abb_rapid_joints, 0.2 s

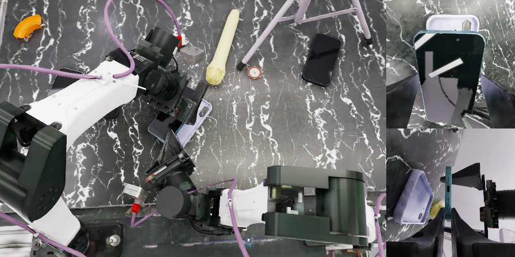R joints 81 120 48 47 52 -78, 218 85 63, 86 44 -27, 16 26 95, 8. L joints -32 105 71 -36 17 -1, 289 61 54, 12 -43 -90, -59 -76 29, 86. Camera -5 35 798, 32 -1 -95, -5 -100 -1
T_ROB_R: MoveAbsJ [81.4,119.6,47.7,46.8,51.7,-78.3], vmax, fine, tool0;
T_ROB_R: g_MoveTo 7.7;
T_ROB_L: MoveAbsJ [-32.5,105.1,71.4,-36.0,17.0,-1.0], vmax, fine, tool0;
T_ROB_L: g_MoveTo 86.4;

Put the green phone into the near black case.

T_ROB_R: MoveAbsJ [81.4,119.6,47.6,46.8,51.7,-78.2], vmax, fine, tool0;
T_ROB_R: g_MoveTo 0.0;
T_ROB_L: MoveAbsJ [-31.2,104.9,74.5,-40.2,19.2,0.7], vmax, fine, tool0;
T_ROB_L: g_MoveTo 87.6;
